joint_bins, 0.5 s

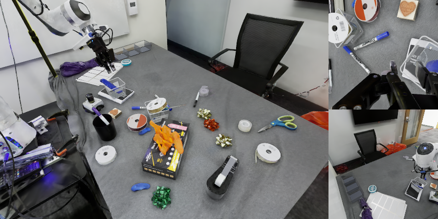R joints -7 12 30 -131 -46 123 23, 487 84 189, 8 -52 -85, -47 74 -49, 35. Camera 255 -751 616, 41 63 -66, 81 -59 -5

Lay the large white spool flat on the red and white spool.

113 142 113 156 149 119 120 124
